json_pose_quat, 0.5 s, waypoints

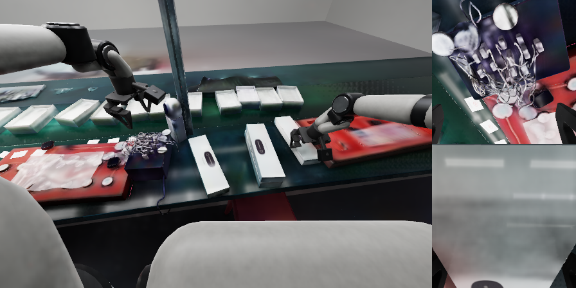R 537 -298 28, 29 4 -96, -15 99 0, 88. L 483 305 214, 0 0 -100, -95 30 0, 89. Base. Camera 63 59 519, 70 1 -72, 0 -100 -1
{"right": {"position": [0.537, -0.298, 0.028], "rotation": [0.148, -0.076, 0.986, 0.011], "gripper": 0.088}, "left": {"position": [0.483, 0.305, 0.214], "rotation": [0.000, -0.591, 0.806, 0.002], "gripper": 0.089}, "base": [0.000, 0.000, 0.000]}

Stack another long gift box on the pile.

{"right": {"position": [0.535, -0.299, 0.032], "rotation": [0.145, -0.077, 0.986, 0.011], "gripper": 0.066}, "left": {"rotation": [0.000, -0.592, 0.806, 0.003]}}
